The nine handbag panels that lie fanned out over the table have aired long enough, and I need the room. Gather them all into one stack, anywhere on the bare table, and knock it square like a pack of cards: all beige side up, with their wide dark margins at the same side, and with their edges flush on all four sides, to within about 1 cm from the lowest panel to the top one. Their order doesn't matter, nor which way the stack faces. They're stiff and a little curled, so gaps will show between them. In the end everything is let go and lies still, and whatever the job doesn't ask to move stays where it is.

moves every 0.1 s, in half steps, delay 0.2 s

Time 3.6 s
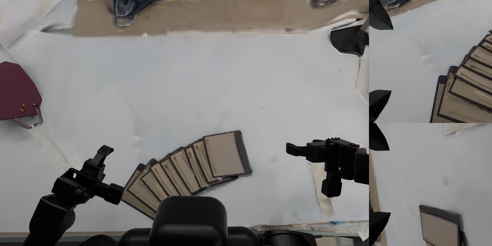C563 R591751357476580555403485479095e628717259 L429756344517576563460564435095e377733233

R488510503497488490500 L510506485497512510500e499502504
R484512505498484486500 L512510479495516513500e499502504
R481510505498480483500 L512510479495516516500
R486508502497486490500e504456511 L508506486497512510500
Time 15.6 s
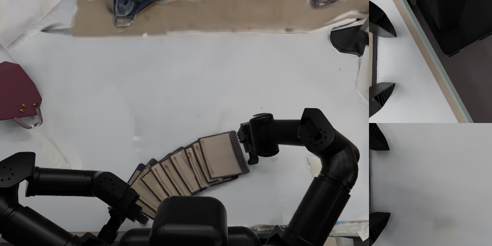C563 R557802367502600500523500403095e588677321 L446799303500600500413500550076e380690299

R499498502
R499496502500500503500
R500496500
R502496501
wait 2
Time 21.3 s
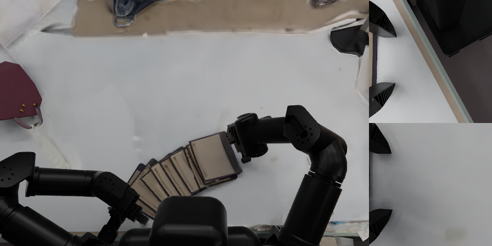C563 R550800367509600502535499406086e580675324 L446799303500600500413500550076e380690299

R500500500500500500495
R500500500500500500495
R501502498500500500495
R500502497500500500509
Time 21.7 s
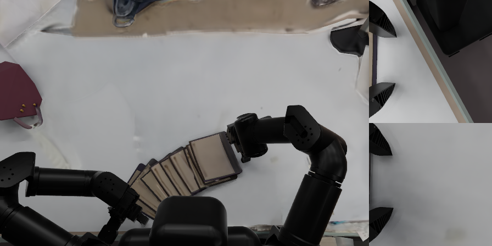C563 R550800368509600503535499406083e580675324 L446799303500600500413500550076e380690299

hold
R500502497
hold
hold
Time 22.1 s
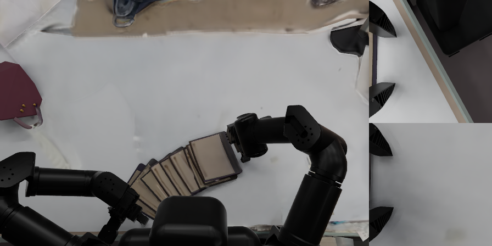C563 R550800368509600503535500406083e579675324 L446799303500600500413500550076e380690299

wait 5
R501508498498498499514
R501512498497498500512
R498514499499500502509
R497508500
R493502502
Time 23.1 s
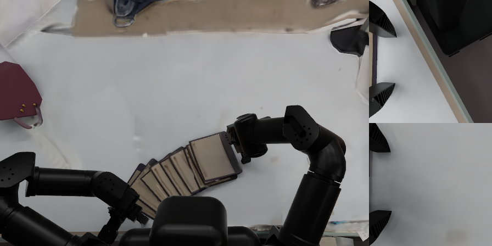C563 R549802367508600502536498407095e579676325 L446799303500600500413500550076e380690299

R490502500501498498500
R484502498
R479502494500496500500
R478502493
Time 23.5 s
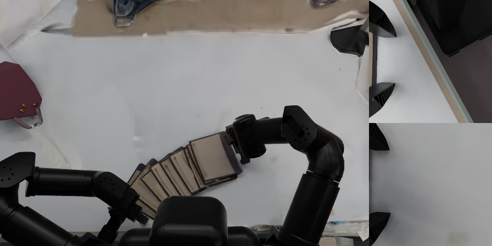C563 R548802367509600503536499407095e578676325 L446799303500600500413500550076e380690299

R478500493499496502500
R476500492
R473502489499494502500
R471502488499494502500
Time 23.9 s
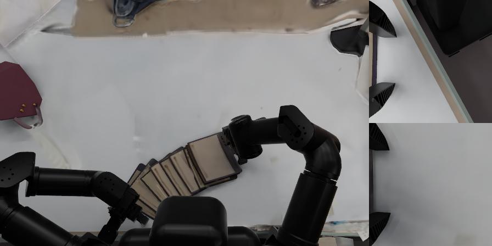C563 R545802367509600503537499407095e576676326 L446799303500600500413500550076e380690299

R470502487499494502500
R468502485498494503500
R465504486498494503500
R468504485498494503500
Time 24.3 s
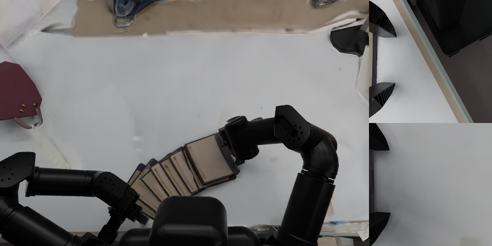C563 R542801366510599504539500408095e574676326 L446799303500600500413500550076e380690299

R467504484498492503500e499512504
R468506483496492502500e499514504
R468506483496494502500
R468506483498494503500
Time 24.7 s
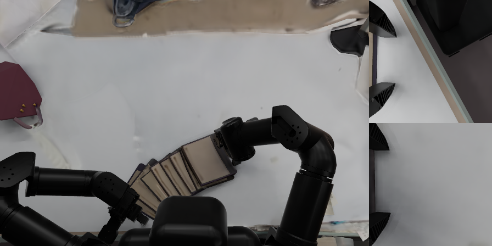C563 R538801365510599504542500409095e573677327 L446799303500600500413500550076e380690299

R466506481496492505500
R500500500500500500500
R500500500500500500500
hold
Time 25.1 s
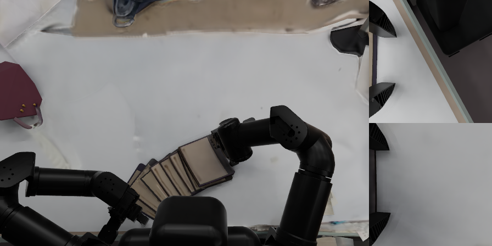C563 R536801365510599504544500410095e572677327 L446799303500600500413500550076e380690299

hold
hold
R502498501498500506500
R504498501496500512500
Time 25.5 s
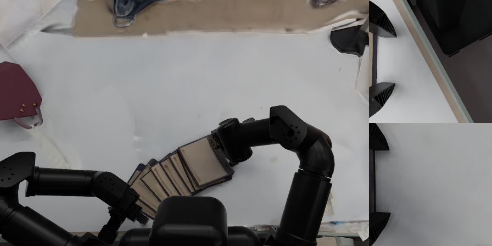C563 R536801365510599504544500410095e573678327 L446799303500600500413500550076e380690299

R506496502497500508500
R509498505498502506500
R507498508498500509500
R509500507499502507500
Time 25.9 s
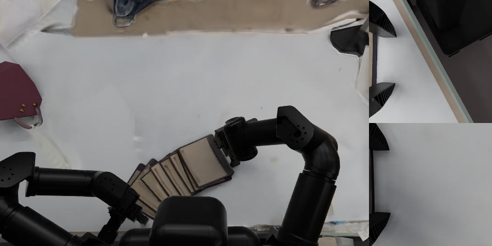C563 R536801364503600501544499410095e577678326 L446799303500600500413500550076e380690299

R506500505
R503498505
R502498507
R502498507
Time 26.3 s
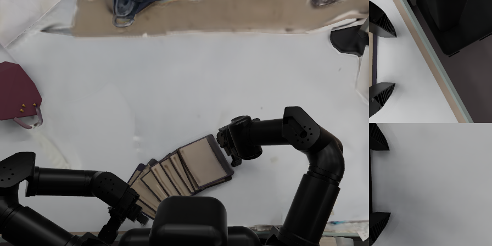C563 R537802364500600500544500410095e579679325 L446799303500600500413500550076e380690299

R503498505
R502498504
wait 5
R500502500
R497504500498498499500
R496504499
R491504495
R487502495500496500500
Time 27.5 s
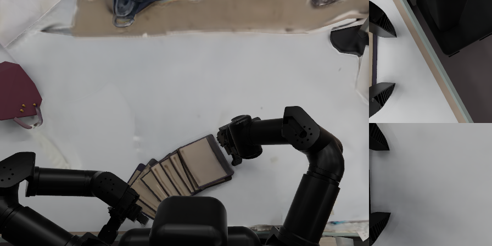C563 R538802365500600500544500410095e579679326 L446799303500600500413500550076e380690299

R482502494
R481502492500496500500
R482504491
R481504488497496500500
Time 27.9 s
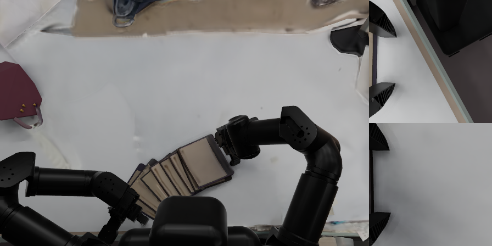C563 R535802365501600501545501411095e577679326 L446799303500600500413500550076e380690299

R481504488
R479504488499496502500
R480504487
R478504486499496502500
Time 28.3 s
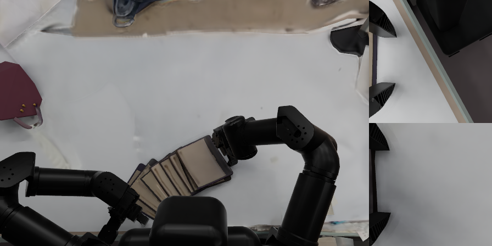C563 R533802364501600501547500412095e576679327 L446799303500600500413500550076e380690299

R478504486497494500500
R477504484497494500500
R477506484
R480506484
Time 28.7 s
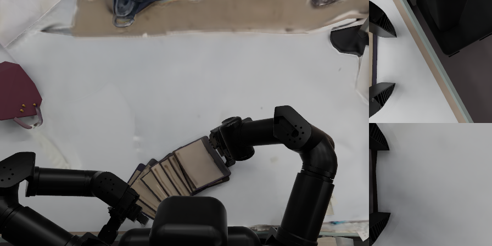C563 R530801364501600501549501413095e574679327 L446799303500600500413500550076e380690299

R478506483496496502500e500512503
R475506483496494502500e500514503
R478506483498494503500
R478506483
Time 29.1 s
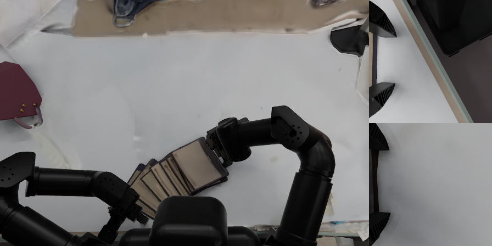C563 R527801363501600501550500414095e573679328 L446799303500600500413500550076e380690299

R476506482
R476506482497494500500
R476508482497494500500
R475508480496494502500
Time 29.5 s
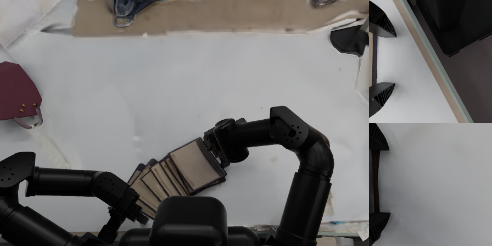C563 R525801362501600502552501414095e572680328 L446799303500600500413500550076e380690299

R473508479496494502500e498516503
R475508480496494502500e499518504
R474508477495494503500
R474508477496494502500
